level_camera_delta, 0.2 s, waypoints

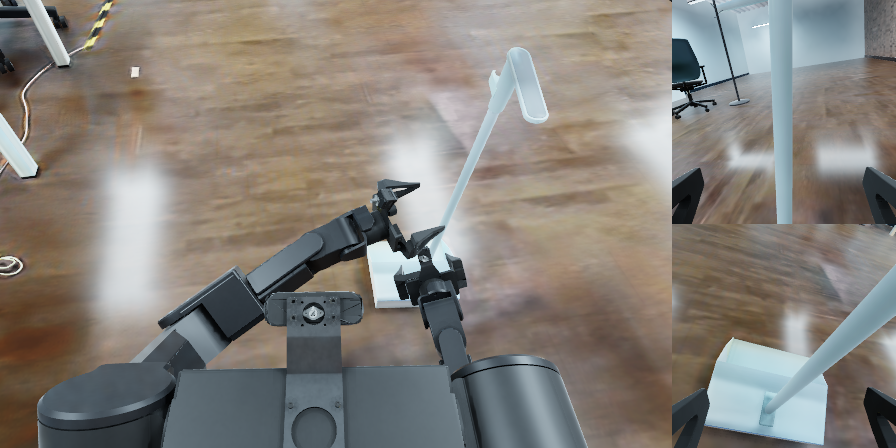R 208 843 564, -1 37 93, 95 -29 13, 99. L 178 644 560, 93 -13 35, 37 15 -92, 99. Camera 1151, 1 78 63, 100 -1 0

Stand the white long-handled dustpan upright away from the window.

R500500500500500500499 L497498500499500499501
